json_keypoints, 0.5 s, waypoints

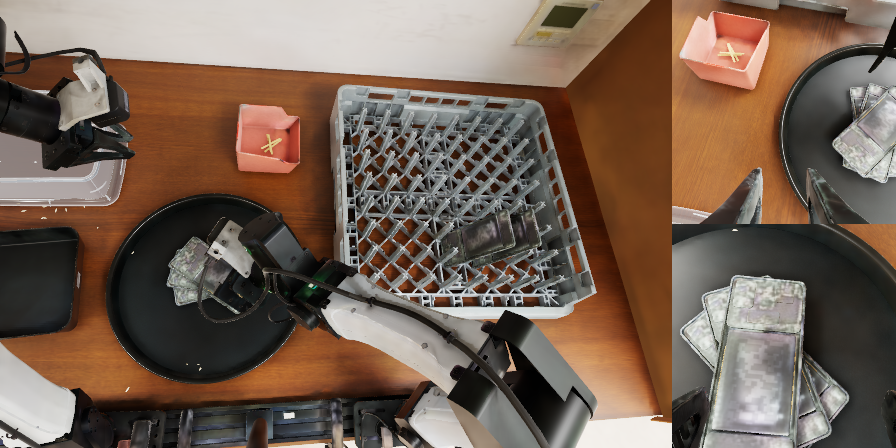R 258 49 91, 37 55 -75, 86 -50 6, 92. L 384 205 240, 19 -64 -75, -97 -25 -4, 24. Camera 48 -12 760, 39 -15 -91, -3 -99 15
{"right": {"points": [213.2, -16.2, 181.0, 209.9, 77.6, 87.7, 306.3, 21.3, 94.7]}, "left": {"points": [361.2, 281.1, 330.1, 362.7, 199.3, 239.6, 405.8, 210.2, 241.4]}}

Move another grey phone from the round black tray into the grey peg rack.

{"right": {"points": [203.6, 12.6, 128.2, 207.2, 117.5, 47.7, 299.3, 54.5, 46.9]}, "left": {"points": [361.2, 281.1, 330.2, 362.3, 199.4, 239.4, 406.2, 210.5, 241.3]}}
